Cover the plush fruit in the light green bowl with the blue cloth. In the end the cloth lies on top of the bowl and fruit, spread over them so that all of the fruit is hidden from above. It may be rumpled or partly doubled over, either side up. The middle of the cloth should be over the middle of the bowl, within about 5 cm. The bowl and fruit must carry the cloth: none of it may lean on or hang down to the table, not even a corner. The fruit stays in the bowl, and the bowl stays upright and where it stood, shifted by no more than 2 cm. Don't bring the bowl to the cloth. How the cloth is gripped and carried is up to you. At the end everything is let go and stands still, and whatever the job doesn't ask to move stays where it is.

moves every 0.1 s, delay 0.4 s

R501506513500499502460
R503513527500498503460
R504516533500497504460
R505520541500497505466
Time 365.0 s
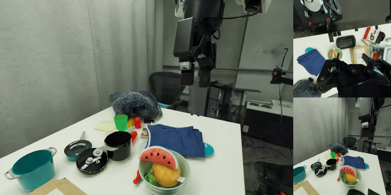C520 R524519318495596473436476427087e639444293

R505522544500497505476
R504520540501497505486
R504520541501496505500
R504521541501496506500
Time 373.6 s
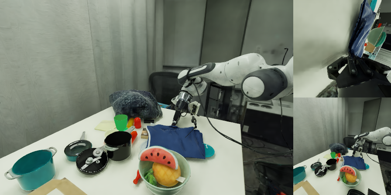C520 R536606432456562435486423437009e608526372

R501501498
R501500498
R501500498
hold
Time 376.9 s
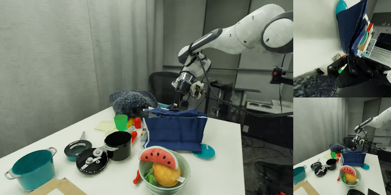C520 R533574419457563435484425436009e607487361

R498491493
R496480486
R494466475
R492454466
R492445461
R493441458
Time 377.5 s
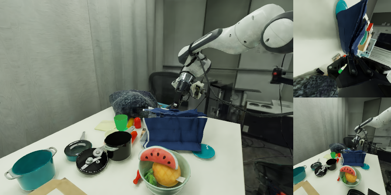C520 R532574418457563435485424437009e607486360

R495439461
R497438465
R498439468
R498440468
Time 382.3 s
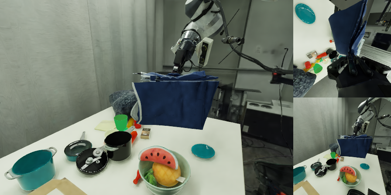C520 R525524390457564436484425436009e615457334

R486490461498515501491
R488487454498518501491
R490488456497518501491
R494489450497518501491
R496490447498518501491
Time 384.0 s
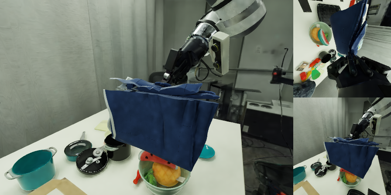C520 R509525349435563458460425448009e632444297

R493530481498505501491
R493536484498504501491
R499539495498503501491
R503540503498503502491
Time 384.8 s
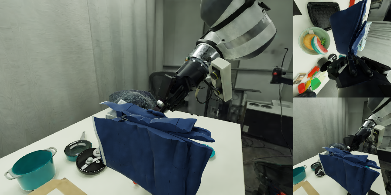C520 R505544336433563461457424451009e629444297

R527518530493502507491
R528516530492502508491
R529517531491502509491
R529519531490502509491
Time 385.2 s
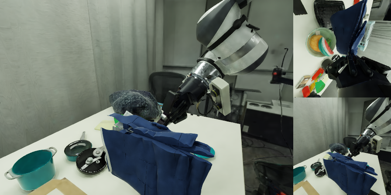C520 R510554343431561461458422453009e626445303

R520514521492501507491
R517516521492501508491
R515518522492501508491
R515521524491502509491
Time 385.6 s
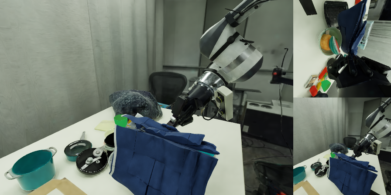C520 R519560352428554457462417458009e623446310

R515523526491502509491
R511518522492502508491
R507516519493502508491
R503513516493502507491
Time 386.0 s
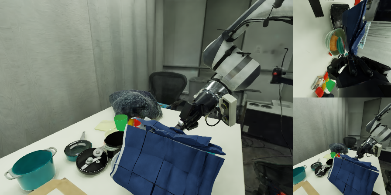C520 R525566356426549454466414463009e621449317

R502510514494502507491
R501507512495502506491
R501506511495502506491
R500505511495503505491
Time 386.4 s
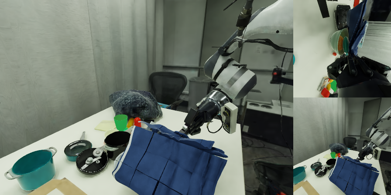C520 R529573360423542451471410468009e618452326

R501505511496503505491
R501505511496503505491
R501505510496503505491
R501503510496503504491
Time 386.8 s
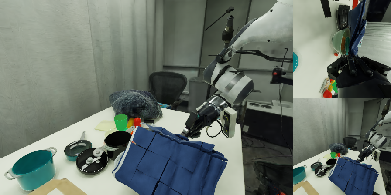C520 R530576362422537449474408472009e615456332

R501501509497503504491
R500499508497503503491
R499497507498503503491
R499496507498503503491
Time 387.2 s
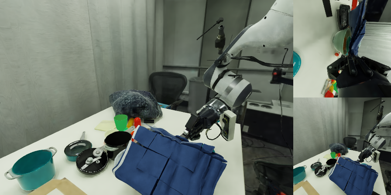C520 R530579363422535449476407473009e615458335

R499495507498503503491
R499495506498503502491
R500497506498502502491
R500498504
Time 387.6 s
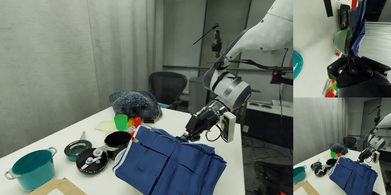C520 R531579363421534449477406474009e614459336

R500499503
hold
hold
hold
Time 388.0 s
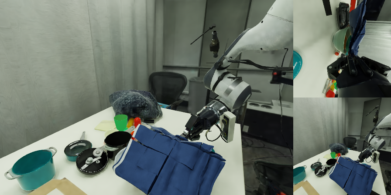C520 R530578365420532450478405476009e614459337

hold
hold
hold
hold
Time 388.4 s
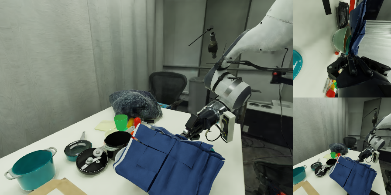C520 R530578365419531450478405477009e614459337

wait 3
R500499499501500500526
R500499499501500500526
R500500499501500500525
R500500499500500499515
R500500499500500499506
hold
hold
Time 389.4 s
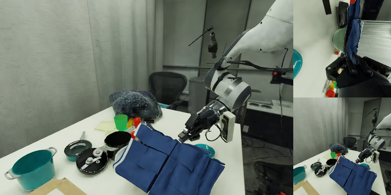C520 R530578365419531450478405476030e614459337

hold
hold
hold
hold
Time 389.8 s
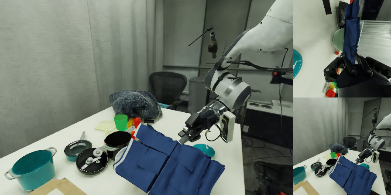C520 R530578365419531450478405476036e614459337

hold
R510495509
R519491520
R521490521
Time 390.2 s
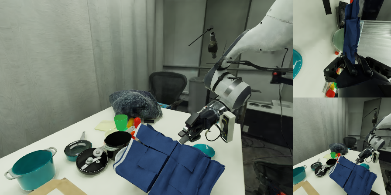C520 R531578366419531450478405476036e615459337

R530479529503500497540
R536469533505499495540
R536460533510499491540
R534454531514499487540
R524465519511499489530
R515478508507499492520
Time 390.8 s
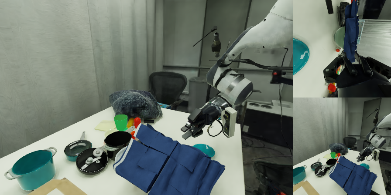C520 R536575373420535452475407473049e617457335

R509493499503499496511
R508506495501499497500
R507511494500499497500
R507510495
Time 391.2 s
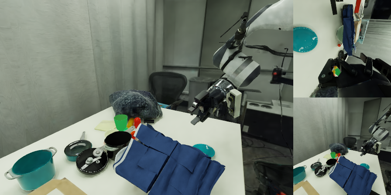C520 R543562382423547457467413463088e623452328

R505507497
R503503499
hold
hold
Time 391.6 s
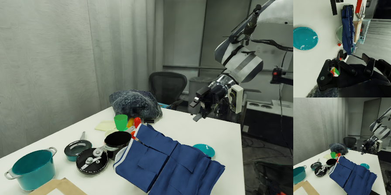C520 R544563381425550457465414462088e624450325

hold
hold
hold
hold
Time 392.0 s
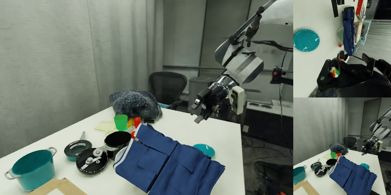C520 R545564381425550456465414462088e624450325

hold
hold
hold
hold
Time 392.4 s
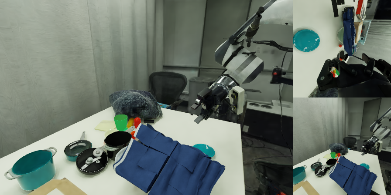C520 R545564381425550456465414462088e624450325

hold
hold
hold
hold
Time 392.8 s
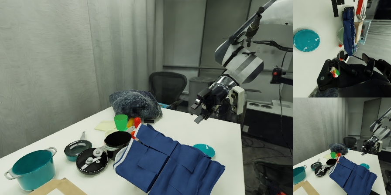C520 R545564381425550456465414462088e624450325

hold
hold
hold
hold
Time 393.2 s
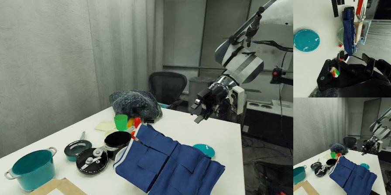C520 R545564381425550456465414462088e624450325

done
